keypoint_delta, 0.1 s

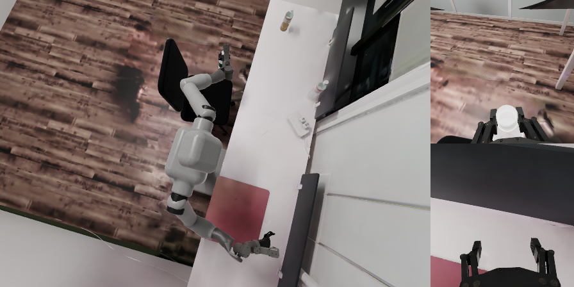R 348 1277 -370, 82 57 0, -1 1 -100, 72. L 62 1374 936, -11 43 90, 99 2 11, 29. Camera 1486, 0 99 17, 100 0 0

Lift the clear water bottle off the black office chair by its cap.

L570455536459499497517501501
